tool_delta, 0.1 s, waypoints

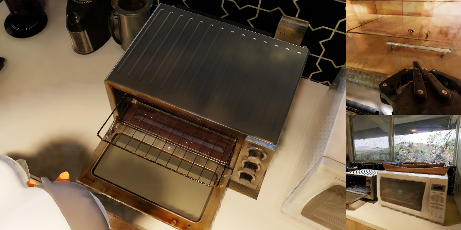R -355 968 350, 36 90 23, -87 24 43, 0. Camera 1145, 0 84 54, 100 0 0

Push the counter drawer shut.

R488505505496498498501
